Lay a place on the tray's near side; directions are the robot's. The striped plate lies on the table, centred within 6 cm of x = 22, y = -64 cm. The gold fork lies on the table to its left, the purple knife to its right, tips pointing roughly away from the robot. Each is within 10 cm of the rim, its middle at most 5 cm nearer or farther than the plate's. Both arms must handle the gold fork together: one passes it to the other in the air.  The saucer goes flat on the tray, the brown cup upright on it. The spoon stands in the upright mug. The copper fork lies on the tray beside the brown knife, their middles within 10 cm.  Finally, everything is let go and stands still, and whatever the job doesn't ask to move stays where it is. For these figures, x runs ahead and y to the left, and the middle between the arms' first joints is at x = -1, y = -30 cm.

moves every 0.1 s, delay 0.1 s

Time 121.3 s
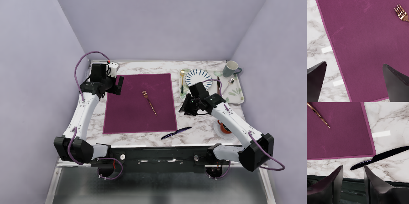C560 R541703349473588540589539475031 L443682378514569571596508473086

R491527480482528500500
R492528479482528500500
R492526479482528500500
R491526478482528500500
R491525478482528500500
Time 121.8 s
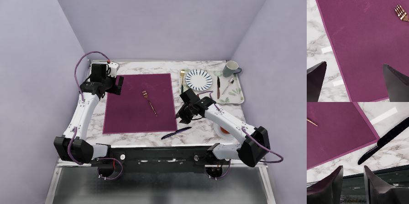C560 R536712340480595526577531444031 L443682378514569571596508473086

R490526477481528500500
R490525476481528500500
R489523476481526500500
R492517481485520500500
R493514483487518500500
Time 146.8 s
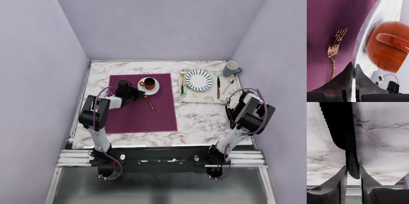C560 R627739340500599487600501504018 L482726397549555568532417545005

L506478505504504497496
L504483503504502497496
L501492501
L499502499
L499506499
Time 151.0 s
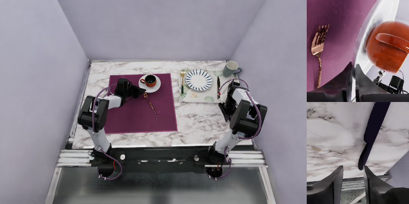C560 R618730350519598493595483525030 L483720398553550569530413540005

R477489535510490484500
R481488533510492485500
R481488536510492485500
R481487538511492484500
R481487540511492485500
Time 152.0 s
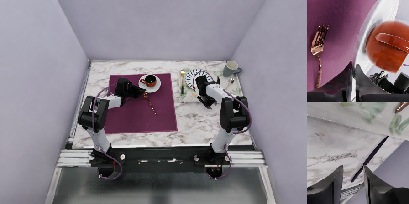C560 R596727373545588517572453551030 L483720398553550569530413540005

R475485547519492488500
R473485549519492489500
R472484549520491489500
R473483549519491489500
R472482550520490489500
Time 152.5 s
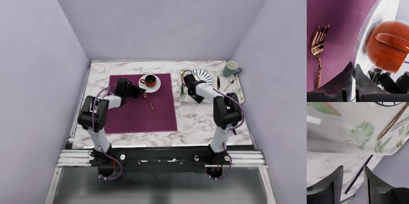C560 R584725385550579536559439553030 L483720398553550569530413540005

R471482549520490489500
R473482547519491489500
R480483538516494492500
R483483535515495493500
R486483531514496494500
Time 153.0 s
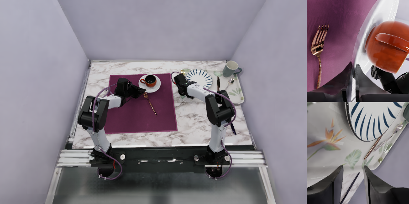C560 R574725397551568553545427552030 L483720398553550569530413540005

R485484529514496494500
R485486527513497495500
R486486524512497496500
R489485522511498497500
R490486520510499497500
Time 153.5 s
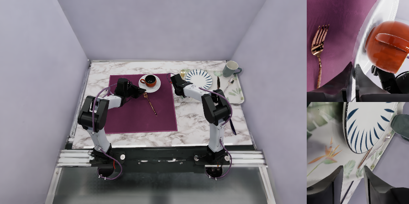C560 R569724403550562560537422550030 L483720398553550569530413540005

R490487519510500498500
R489489518509499498500
R490490516509499498500
R493489514508500499500
R495488513508501499500
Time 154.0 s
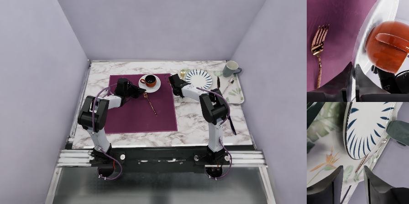C560 R567725405549560563534420549030 L483720398553550569530413540005

R497488512508502499500
R497487512508502499500
R497487511508502500500
R497487511508502500500
R497488510507501500500
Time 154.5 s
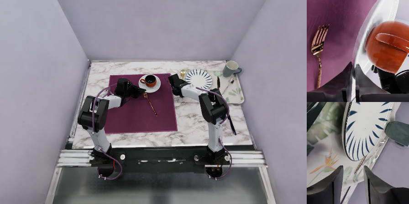C560 R566724406550558564533419548030 L483720398553550569530413540005

R499492506505501500500
R500497503
hold
hold
hold
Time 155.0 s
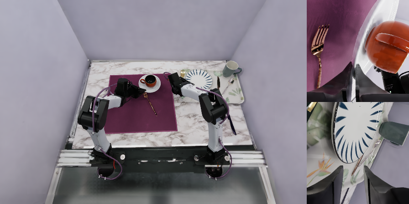C560 R566721409551554567534416542030 L483720398553550569530413540005

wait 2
R500508502500500500495
R501516504500499501495
R503522507
R507525508
R508524508
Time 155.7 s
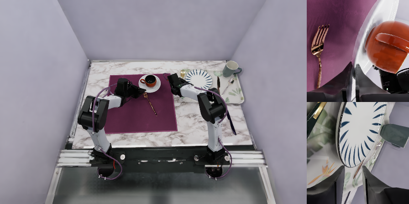C560 R565724410550553568533415542026 L483720398553550569530413540005

R512523508
R512519505
R511517504497499501500
R509516504497499501500
R509517504496499501500
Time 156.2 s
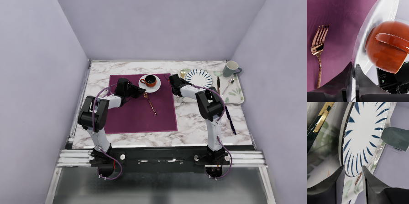C560 R567728414551552569533414540026 L483720398553550569530413540005

R510517504496499502500
R511517505497500502500
R511513506498500502500
R508510507499499503500
R505507506499499503500
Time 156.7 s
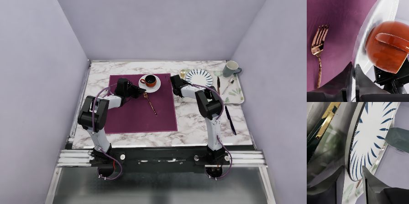C560 R570732415552553567532415542026 L483720398553550569530413540005

R503505505499499503500
R502504504499499503500
R501503504499499503500
R501503503499499503500
R501503503499499503500
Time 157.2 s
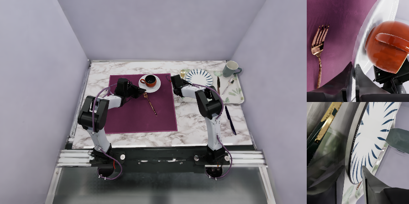C560 R571733415552553567532415542026 L483720398553550569530413540005

R501504502
R501503501
R500502501
hold
hold
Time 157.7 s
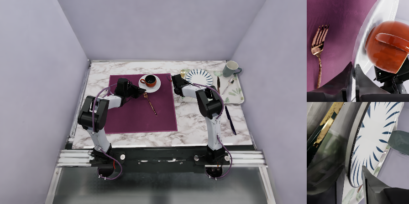C560 R571734416550555567534416543026 L483720398553550569530413540005

hold
R501500499500500500474
R501500499500500500474
R501500499500500500484
R501498499501500499492
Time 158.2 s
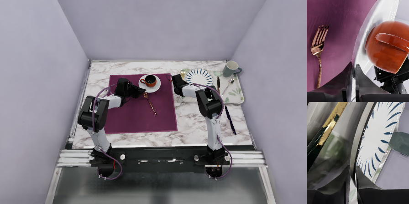C560 R571734416550555567534417544008 L483720398553550569530413540005

R501498499501500499492
R501498499501500499492
R501498499
R501498499
R501499499
R501498499
R501498498
R501498498
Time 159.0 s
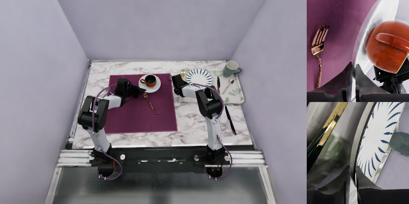C560 R571735416549555567534416543008 L483720398553550569530413540005

R501498499
R501498499
R501498499
R501498499
R501498499
R501498499
R501498499
R500487500502502501492
R499477502504504502492
R500468494503506501492
R501460486503508501492
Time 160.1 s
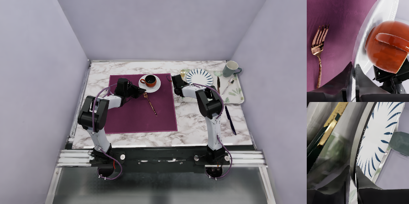C560 R571735416550555567534417544008 L483720398553550569530413540005

R501458474503509500492
R502458466505510500492
R500461468507509499492
R501466463508509498492
R504471461508510497492
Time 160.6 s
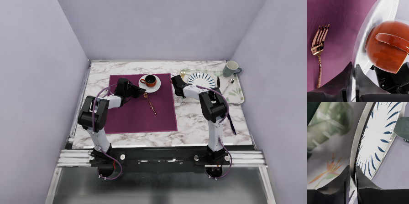C560 R571729405552560560538420547008 L483720398553550569530413540005

R506474461508511496492
R507474459508511496492
R506473459510511496492
R507473462510511495492
R507474460510511494492
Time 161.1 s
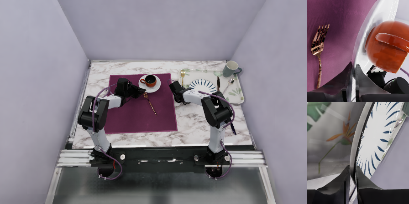C560 R571728389555562556542421546008 L483720398553550569530413540005

R508475459509511494492
R509477460509510493492
R510478457508510493492
R510477457508510492492
R511478460508509492492
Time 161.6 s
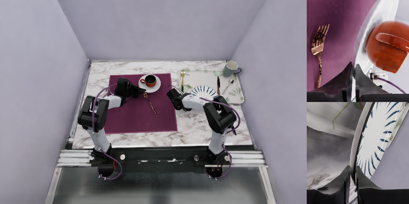C560 R570727373559562552546421541008 L483720398553550569530413540005

R511480458507509491492
R512481456507509491492
R513482460507508490492
R513485458506507490492
R513487457506507490492
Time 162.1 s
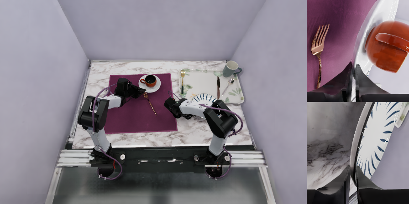C560 R569727358563561548551421534008 L483720398553550569530413540005

R513488462505506490492
R512493463504505490492
R512497465503504490492
R512500468501504490492
R512503471499502489492
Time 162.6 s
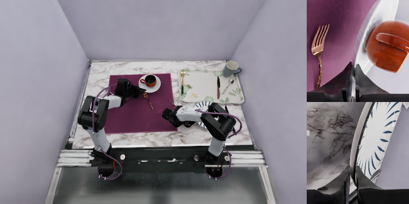C560 R568729346565559548554419525008 L483720398553550569530413540005

R512505476497502489492
R514504479495501488492
R514504483494501488492
R513502487495500488492
R512504489495500489492
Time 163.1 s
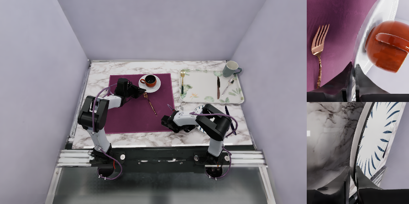C560 R568733340567557548553418523008 L483720398553550569530413540005

R512504489496500490492
R511505490496501491492
R510506491496501492492
R509507492497501493492
R508506492497501494492
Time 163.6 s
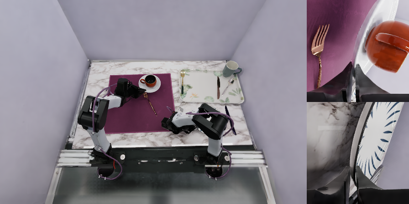C560 R570735339569554548548416526008 L483720398553550569530413540005

R507505493497501495492
R506504493497501495492
R505504494497501496492
R505504494497501496492
R505504494497502496492
R505503494498502496492
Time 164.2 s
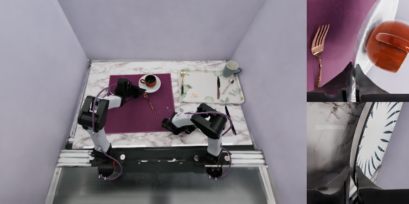C560 R571736339570553548546415526008 L483720398553550569530413540005

R504502494498502498492
R502500495
R502500495
R502500496
R502500496
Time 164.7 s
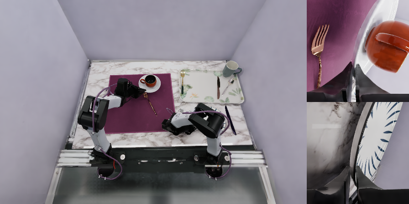C560 R571736338572552547544414526008 L483720398553550569530413540005

R501500496
R501500497
R501500498
hold
hold
